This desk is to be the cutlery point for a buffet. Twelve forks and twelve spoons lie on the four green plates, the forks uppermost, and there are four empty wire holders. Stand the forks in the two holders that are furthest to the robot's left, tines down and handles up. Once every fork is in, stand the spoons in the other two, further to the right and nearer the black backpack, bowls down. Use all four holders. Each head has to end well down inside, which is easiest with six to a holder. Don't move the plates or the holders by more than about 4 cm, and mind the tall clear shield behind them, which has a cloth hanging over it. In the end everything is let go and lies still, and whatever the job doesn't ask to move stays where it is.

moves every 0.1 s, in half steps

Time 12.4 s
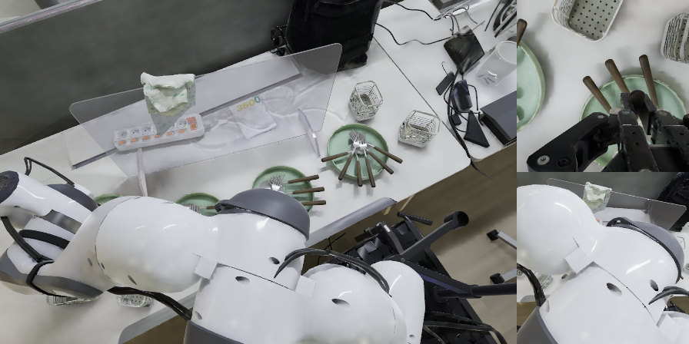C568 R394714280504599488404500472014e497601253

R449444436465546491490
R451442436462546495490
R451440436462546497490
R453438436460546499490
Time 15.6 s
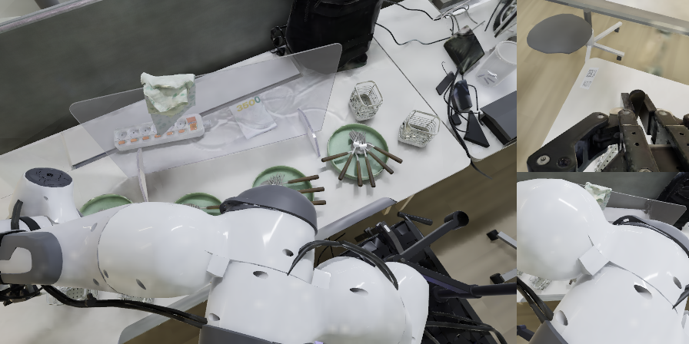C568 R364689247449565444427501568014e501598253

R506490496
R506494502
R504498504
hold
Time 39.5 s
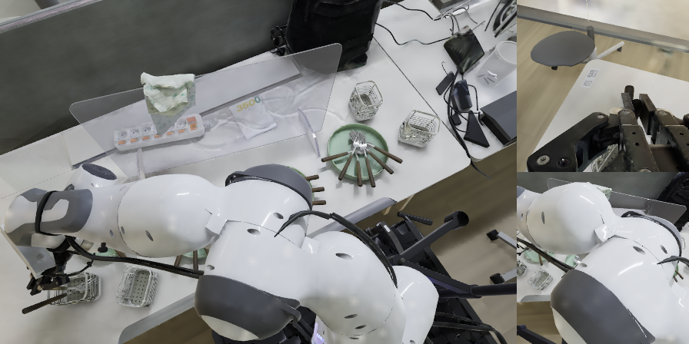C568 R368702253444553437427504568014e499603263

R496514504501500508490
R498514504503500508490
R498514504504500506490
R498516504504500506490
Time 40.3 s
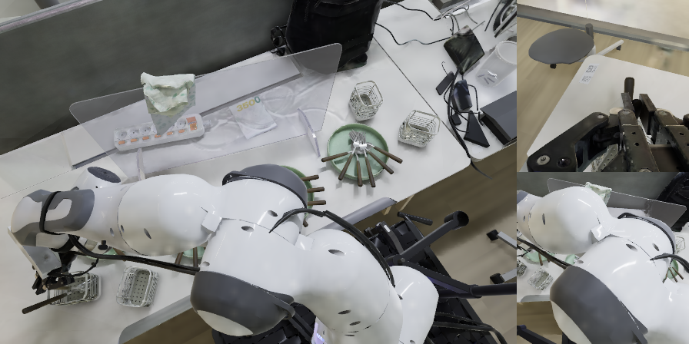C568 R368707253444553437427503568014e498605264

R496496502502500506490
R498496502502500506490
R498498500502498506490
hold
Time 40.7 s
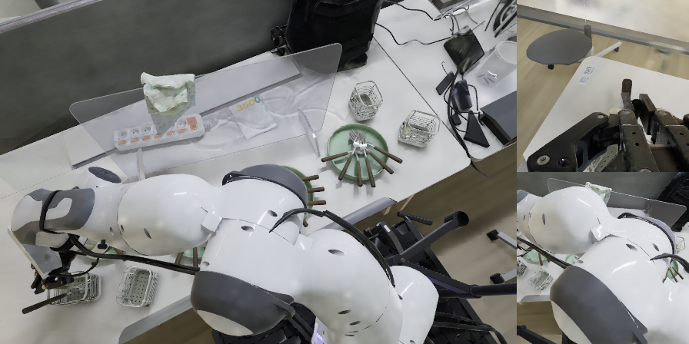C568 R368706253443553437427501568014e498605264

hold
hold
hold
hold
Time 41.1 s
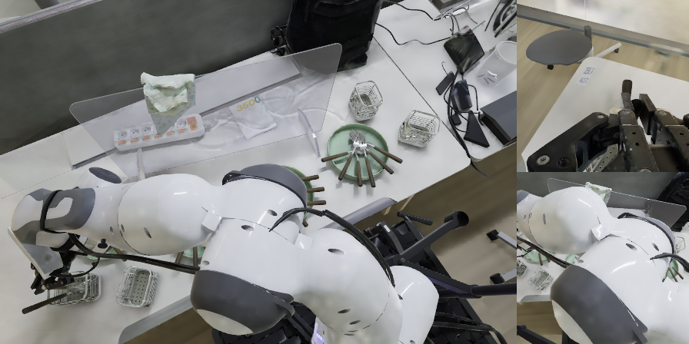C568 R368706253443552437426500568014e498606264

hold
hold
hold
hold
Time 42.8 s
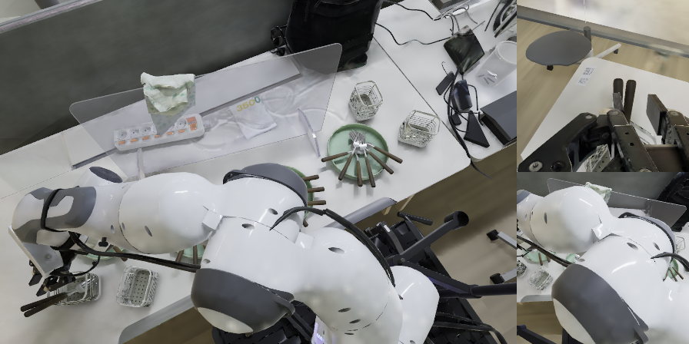C568 R368706254442552437426500568030e498605265

R525456518502500498500
R536436523504498496500
R560434525511490489500
R585442522517484481500
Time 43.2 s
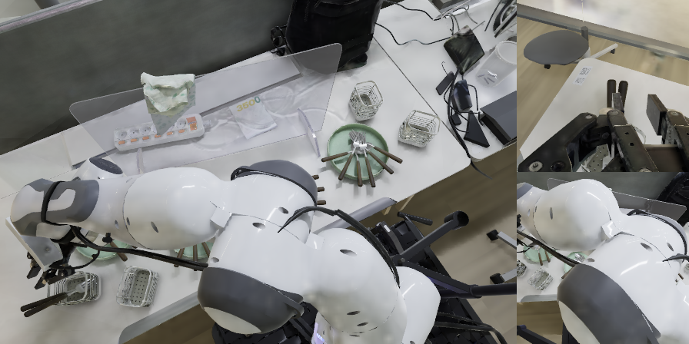C568 R370700258443553438426498567030e501602264

R603470520524478474506
R611494516528476470506
R613514515530476468512
R613526513533476466507
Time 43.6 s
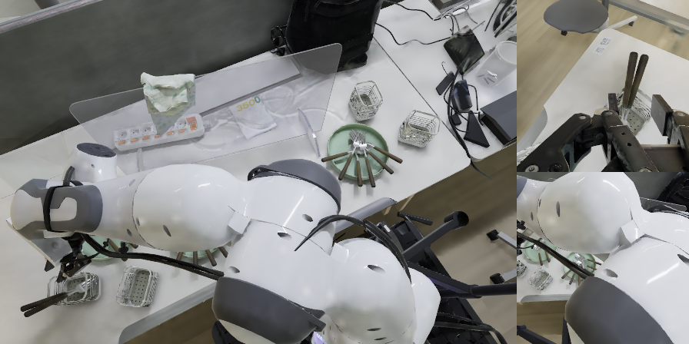C568 R383700261456567440418497557041e507596261

R611528512534476469512
R609526512536476469507
R609522514536476471514
R609518518538476473509
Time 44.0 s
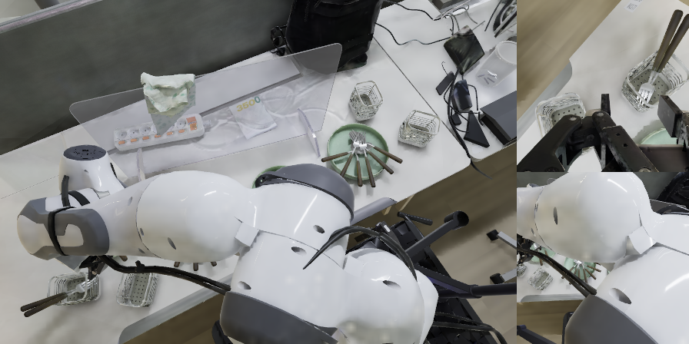C568 R394705263471580447411498546051e509593258

R611514520540478475514
R613512523540478477507
R610510524542480479513
R608510526544480481507
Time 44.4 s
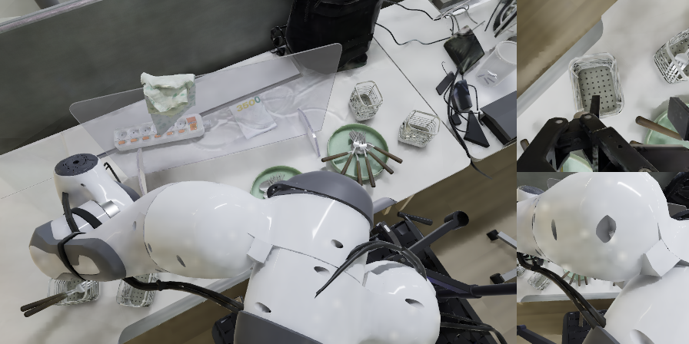C568 R409710267487591461405500530070e513589253

R606510528547480486512
R606510528547480488507
R606510528549480490514
R606508528549480492509
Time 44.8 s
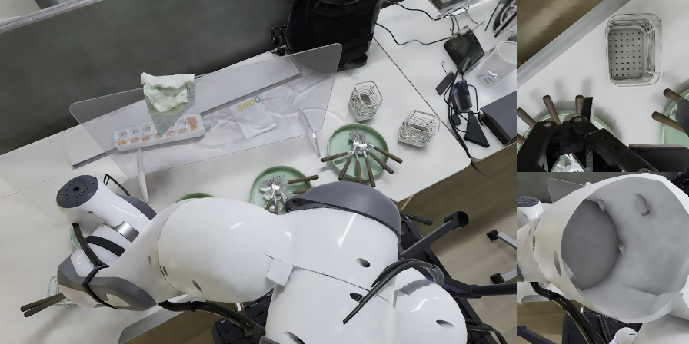C568 R423714270497598481402500517084e519585249

R604508528547480493509
R604506528546478495500
R602506528546478497500
R600506528544478499500
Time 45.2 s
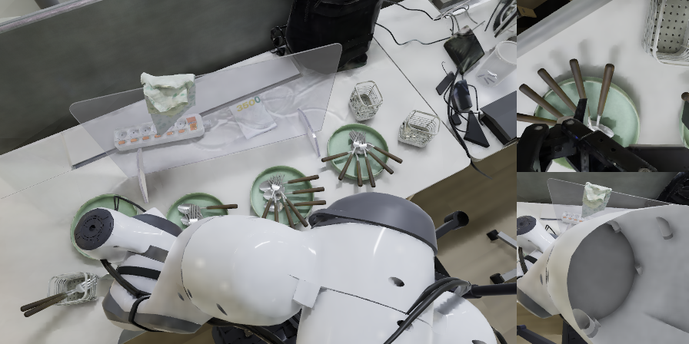C568 R434717274501600500400501505089e524582245

R575498518532486502500
R565496517528488504500
R557492518526488504500
R553494518526488504500
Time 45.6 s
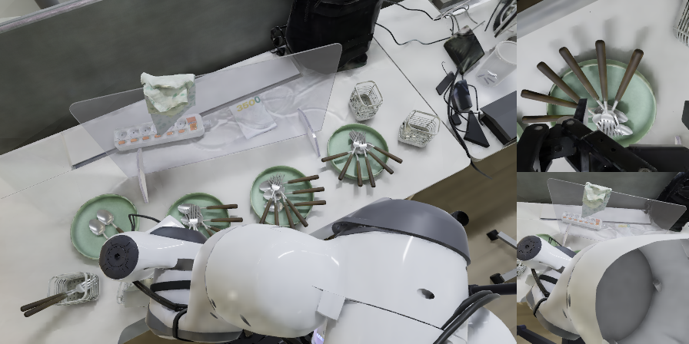C568 R445720276501599516400502494089e530579242

R545492513520492504500
R539492513518494505500
R531490514516494505500
R527488514514496507500
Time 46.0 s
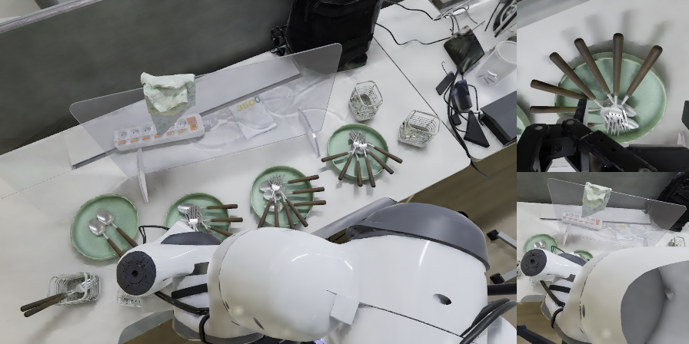C568 R450722277499597523401502488089e533578241

R525488514512496507500
R521488516512498505500
R521488516512498505500
R521488516512498505500
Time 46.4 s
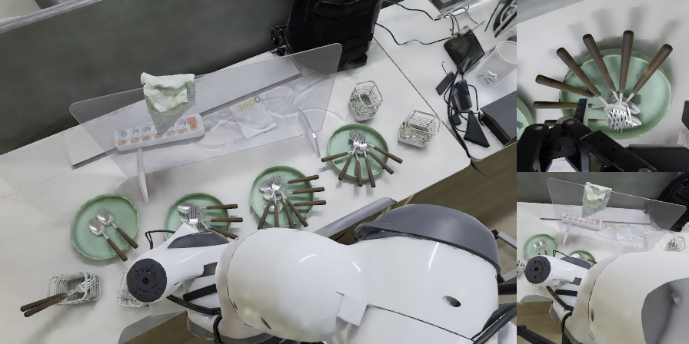C568 R453722278498596527401502486089e534578241

R517488515510500507500
R513486513508502507500
R509486513506502506500
R505484510506502504500
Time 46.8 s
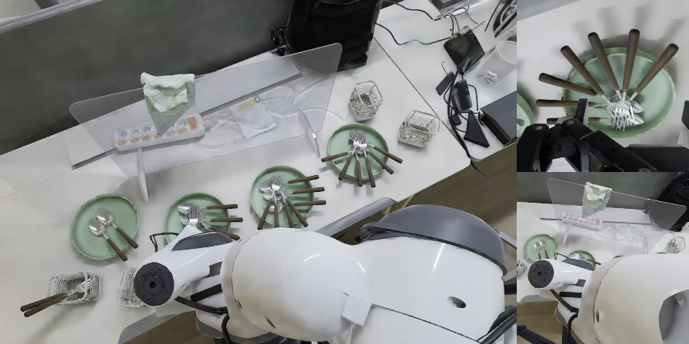C568 R455722278497596529401502484089e535578241

R503484512506502504500
R503484512504504504500
R503486510504504504500
R502490504
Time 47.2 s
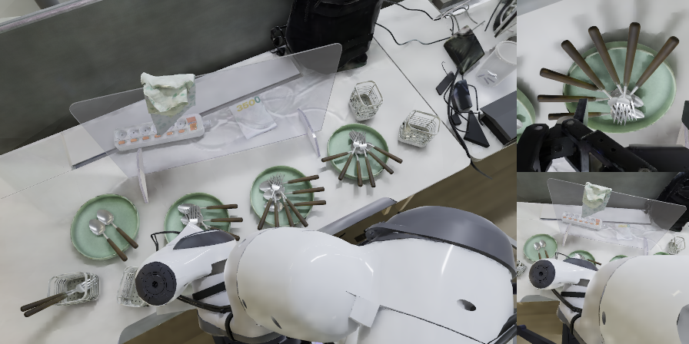C568 R455721280496595530401501485089e536577240

R502496500
hold
hold
R498502498
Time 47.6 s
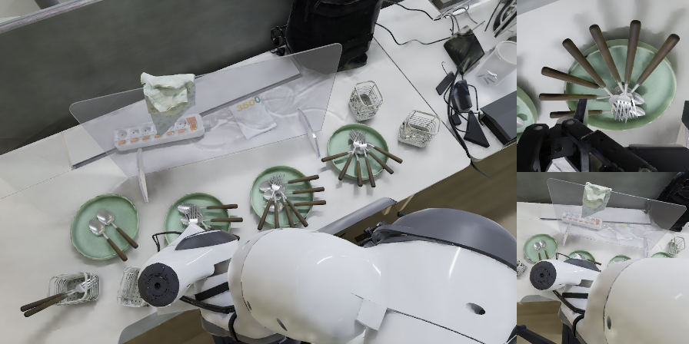C568 R456720280495595531401500486089e537577240

R496502498
R496502498
hold
hold
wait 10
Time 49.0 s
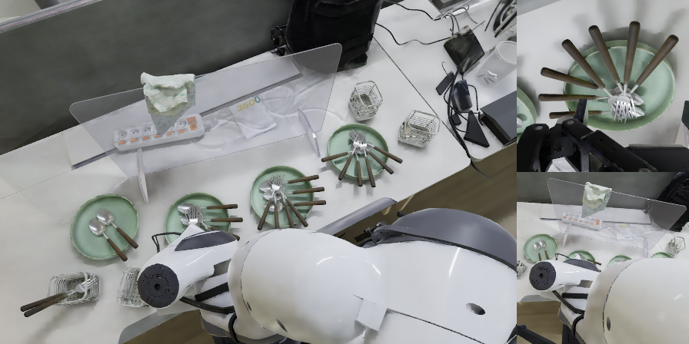C568 R455720279495595531401500486089e537577240

R496520496500500500460
R495540490500500500460
R491562481500500500460
R488578475498502500461
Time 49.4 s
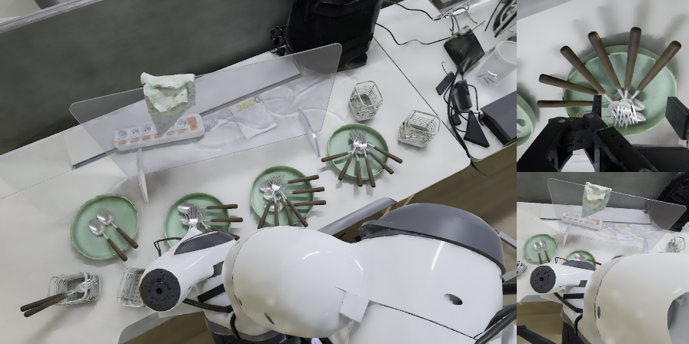C568 R456725278496595531401500486059e533578242

R486588475498502500471
R484590475498502500482
R483588481498502500492
R485578485
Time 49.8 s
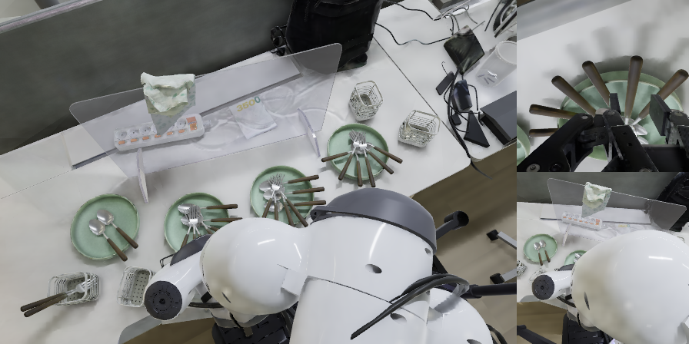C568 R455737274497595531401501488036e522583247

R485568491
R486554495
R488544499
R490534499
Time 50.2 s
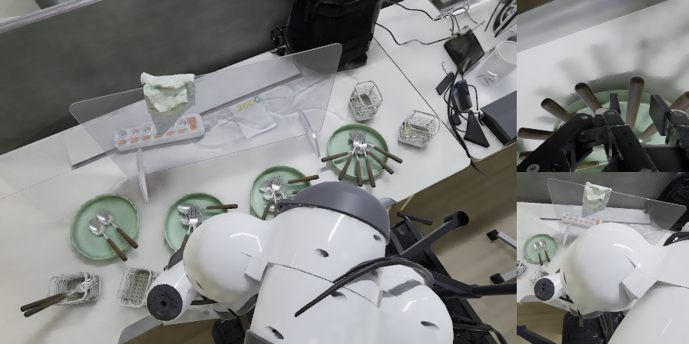C568 R454745274498595531401501488036e514587250

R492528499
R492522499
R494518500
R494518500
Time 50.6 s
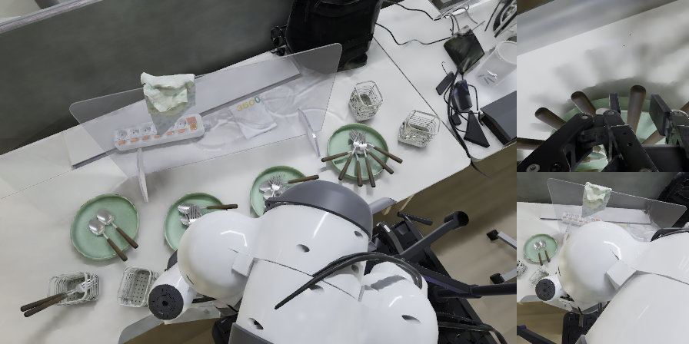C568 R454749274498595531401501488036e511589251

R494518500
R494514500
R494510498
R494504498
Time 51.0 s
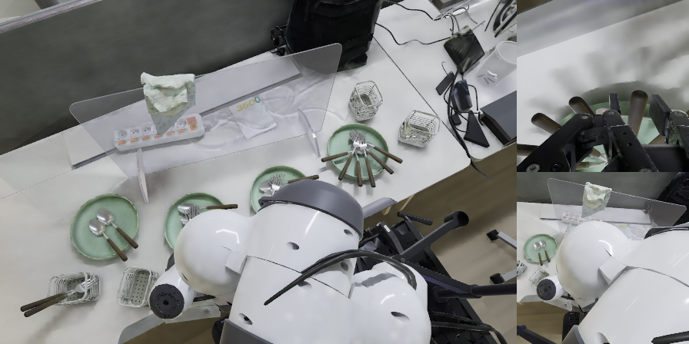C568 R454750274498595531401501488036e509591252

R496502498
R496500498
R496498498
hold
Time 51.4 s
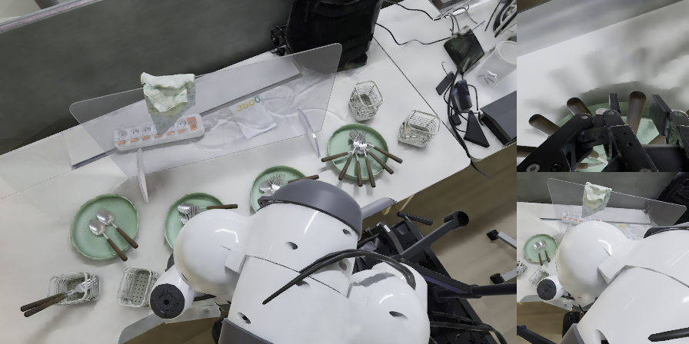C568 R453751274497595531401501488036e509591252

hold
hold
hold
hold
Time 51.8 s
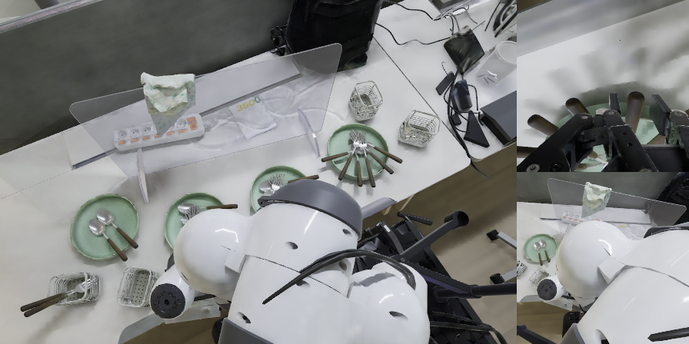C568 R453751274496595530401500488036e509591252

R502500500500500500464
R502500500500500500464
R502500500500500500468
R500500500500500500478
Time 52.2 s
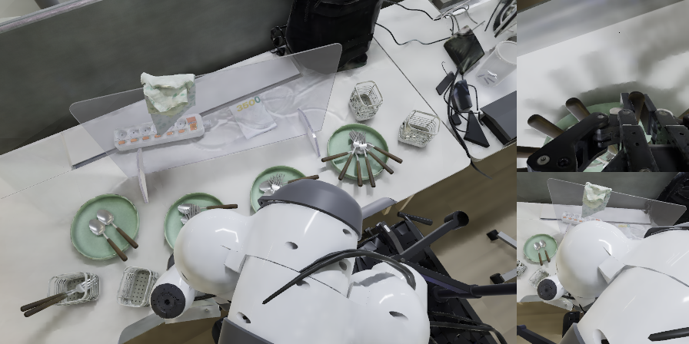C568 R453751274496595530401500488014e509591252

R500500500500500500486
R500500500500500500486
R500500500500500500486
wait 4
R500492500
R500484500
R500468500
R500452498
R496428498496502500490
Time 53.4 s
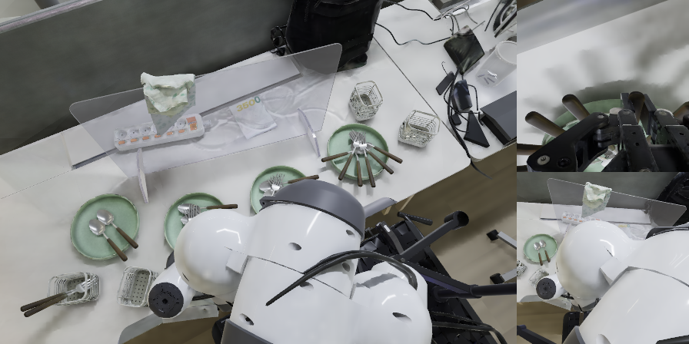C568 R452750274496595530401499489014e510591252

R498412496494502498490
R494400494488506495490
R491396491482510495490
R481402487472514494490
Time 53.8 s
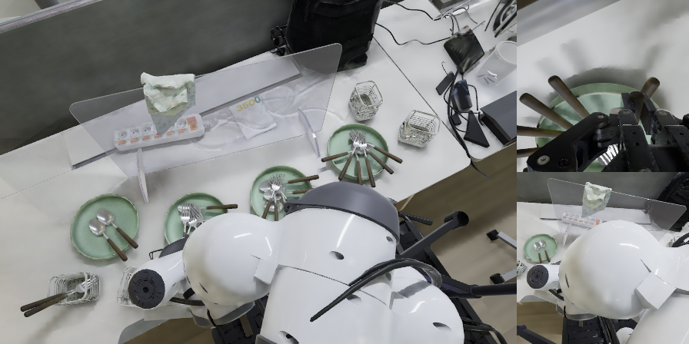C568 R445737273496597522400497495014e518585249

R473412484466516493490
R463422481462518493490
R451430480458518495490
R442434478456520497490
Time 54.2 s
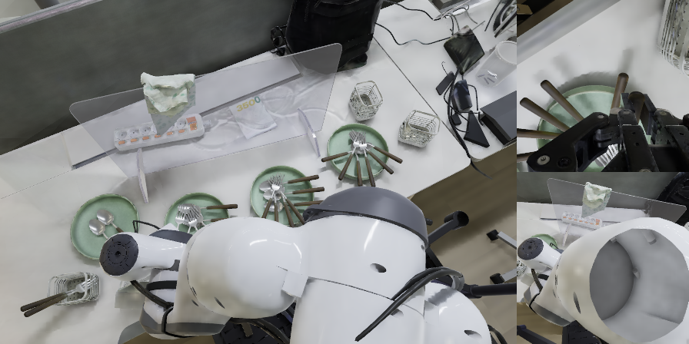C568 R439727271498600507400498507014e523582247

R436438475454520501490
R432438473452518502490
R428442468452518504490
R424446468449518506490
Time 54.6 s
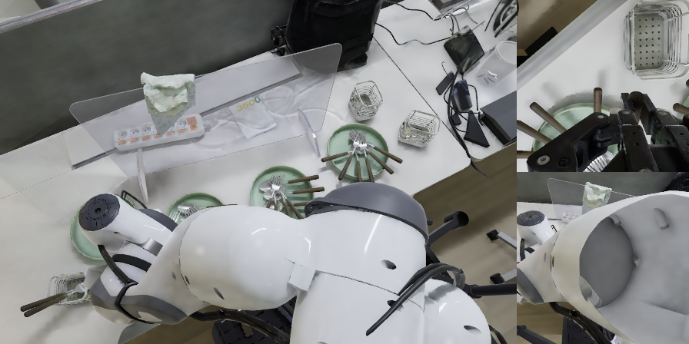C568 R428716269495599485403498522014e523583248

R420448466449518508490
R416448466449516510490
R414448465449516512490
R412446465449516514490
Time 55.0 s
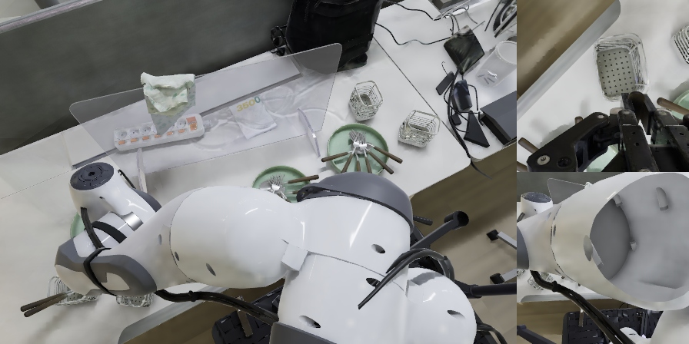C568 R417709267486593466406499535014e520585252

R410444465451516516490
R408442465450516518490
R408440465450516520490
R408438467450518522490
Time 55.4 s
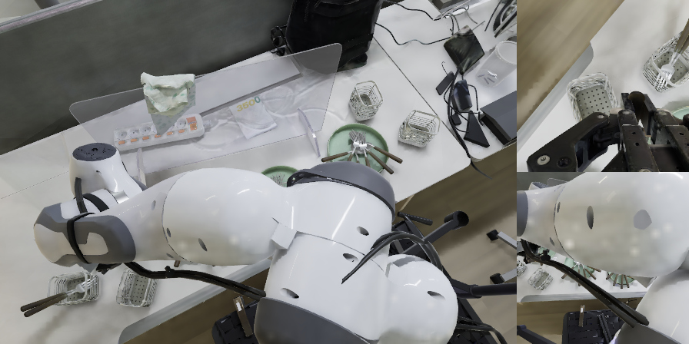C568 R405702265474583450411500546014e517587257

R408438469452518526490
R408436473452518528490
R408434473454518531490
R406432475453518533490
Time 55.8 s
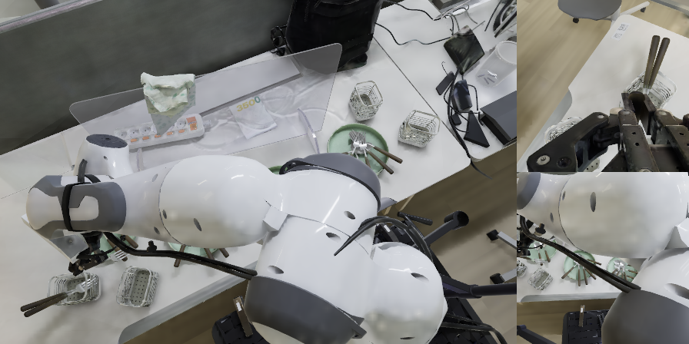C568 R393694263458568440418501558014e515590261

R405430477455518535490
R412438475459514533490
R420448474466510529490
R432456475472508526490
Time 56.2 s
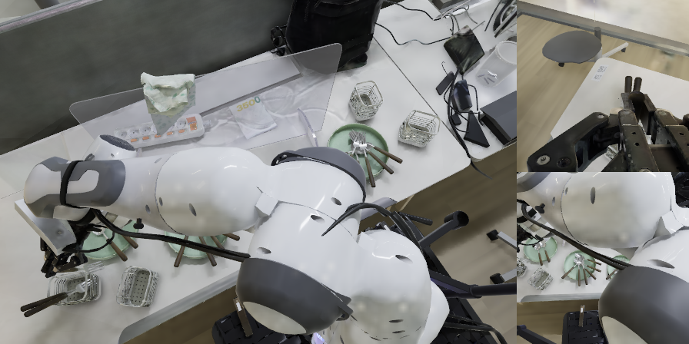C568 R382688261445552435424501565014e513594265

R444464478478506520490
R451470478483504519490
R459474479487502515490
R463476479491502515490
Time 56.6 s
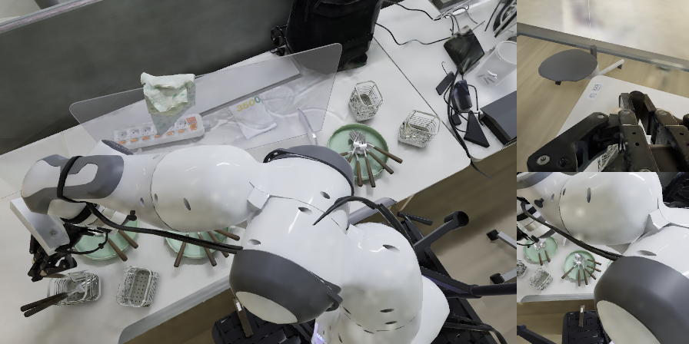C568 R377687259441545433426502567014e511596267

R465478479491502513490
R467478481493502514490
R469482482493502512490
R469484480495502512490
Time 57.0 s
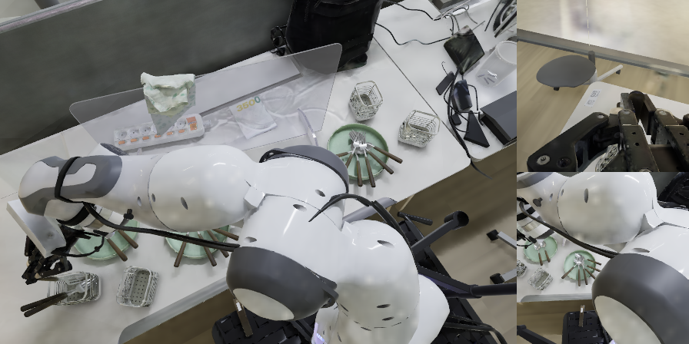C568 R374687257440543433426502568014e510597268

R473484480495502510490
R475484482495500510490
R479482484497500510490
R481482489497500510490
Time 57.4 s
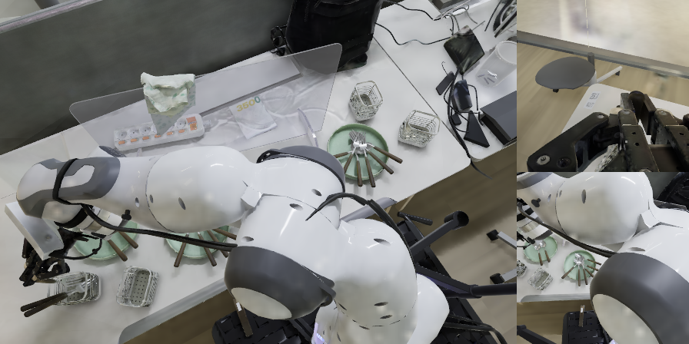C568 R373687256439542433426502568014e509598268

R483482489497500510490
R485482489497500508490
R487486491497500508490
R490490493
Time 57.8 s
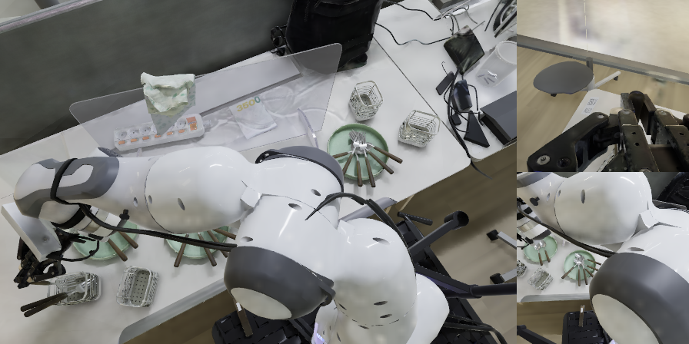C568 R371685255438540432426501568014e509598268

R496496498
hold
hold
hold
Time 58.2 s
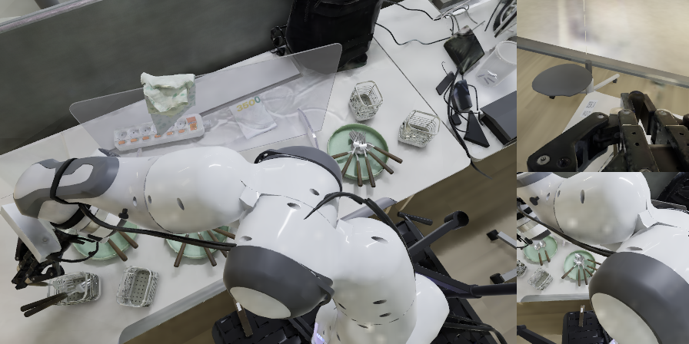C568 R371685255437539432426500568014e508599269

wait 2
R500514502
R500530500
R500552500
R500570500
R500576500
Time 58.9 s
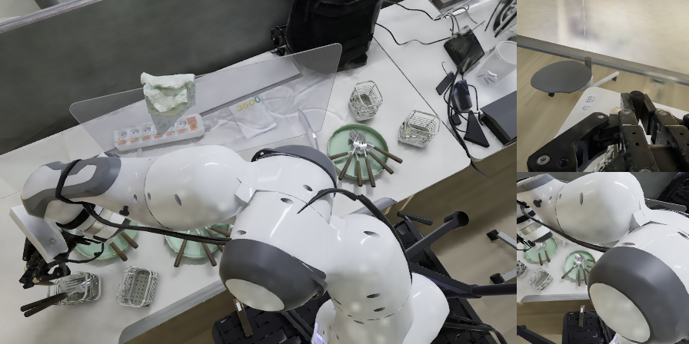C568 R371692255437539432427500568014e507601270

R498572498
R496556500
R494544500
R494534500
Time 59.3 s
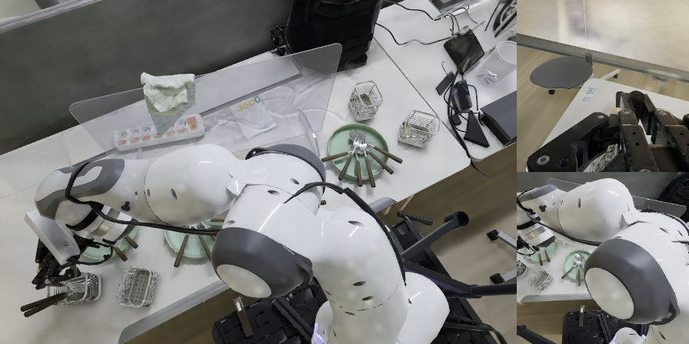C568 R372700255437538432427500568014e504605273

R494528500
R494526498
R496522498
R496522498
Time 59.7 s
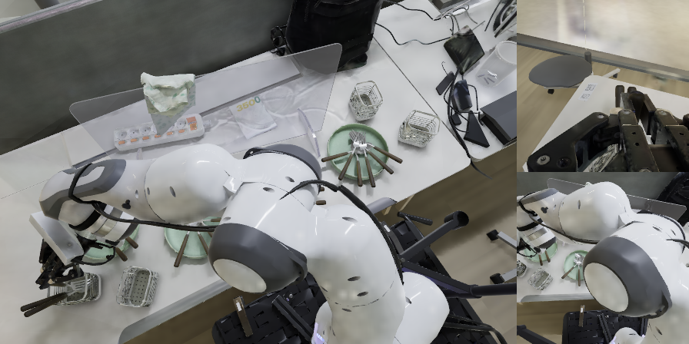C568 R371704256437538432427500568014e503607275

R496522498
R496522498
R496518498
R496514496
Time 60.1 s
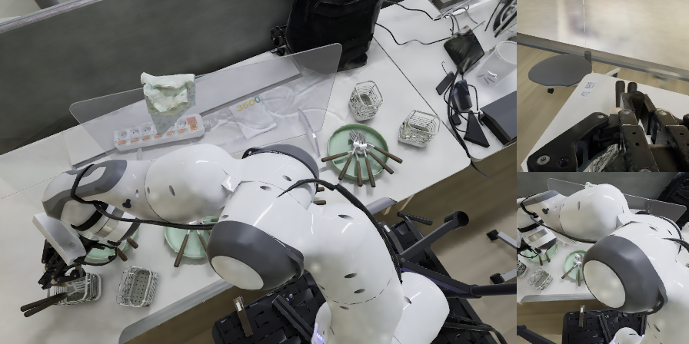C568 R371706256437538432427500568014e503609275

R496508496
R496506496
R496504498
R498504498
R498506498
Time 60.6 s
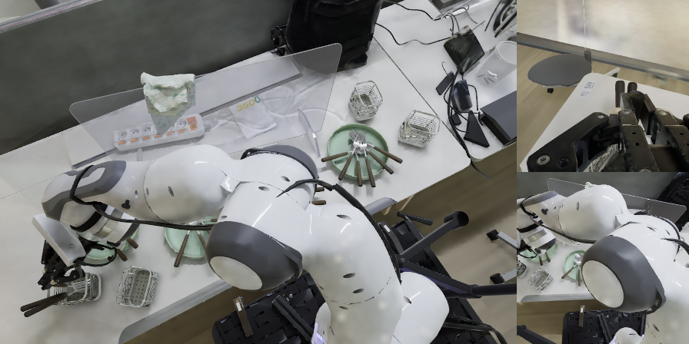C568 R371706255437538432427500568014e502609275

R500504500
hold
hold
hold
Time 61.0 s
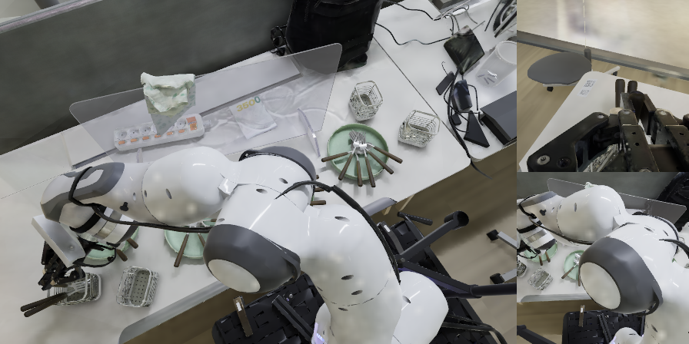C568 R371707255437539432426500568014e502609275

hold
hold
hold
hold
R502498498498500498516
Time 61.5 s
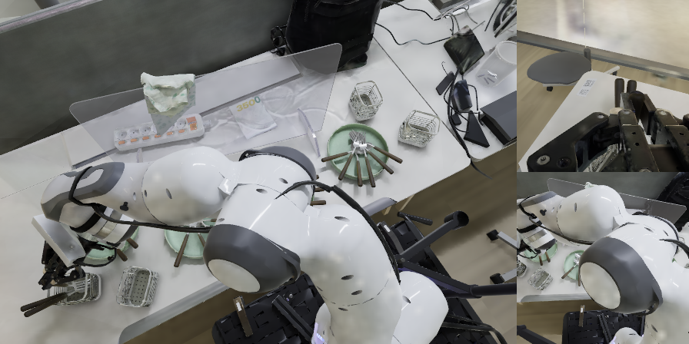C568 R371707256437539432427500568014e502609275

R502498498498500498516
R502498498498500498516
R502498498498500498507
hold
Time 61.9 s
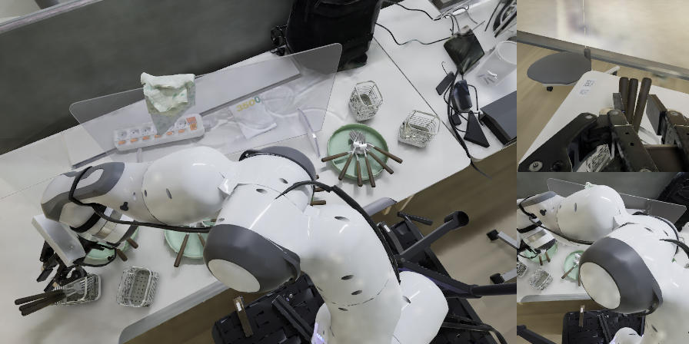C568 R371707256437539432427500568030e502609275

hold
hold
hold
hold
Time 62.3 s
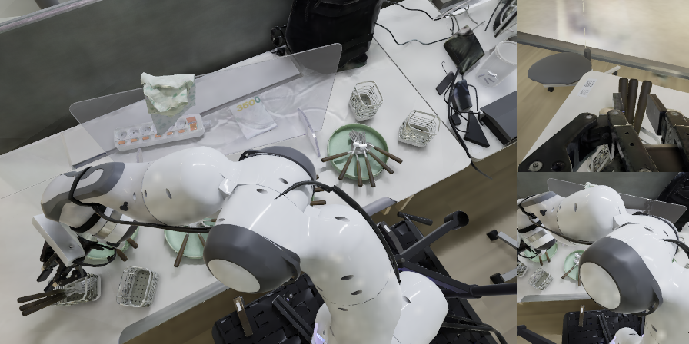C568 R371707255437539432427501568030e502609275

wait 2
R508488505
R513476511
R526458522502498500500
R538442531504496498500
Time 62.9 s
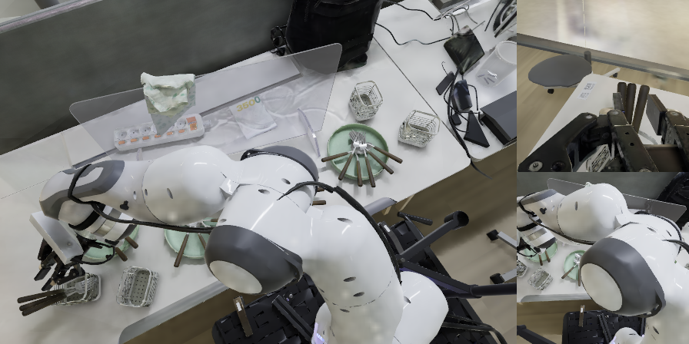C568 R371704257437538432427501568030e503608274

R563452537513486491500
R585470537521476484500
R600502532528468478507
R604526526532466474507
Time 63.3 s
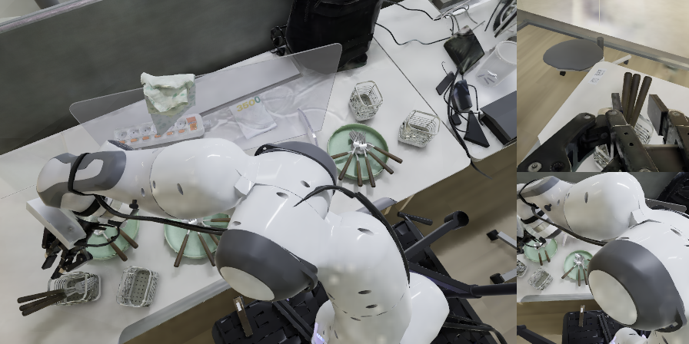C568 R380699263448548430419499559035e507602272

R603542520534464474511
R601550518536462477507
R599548518538462479512
R599542520540462481507
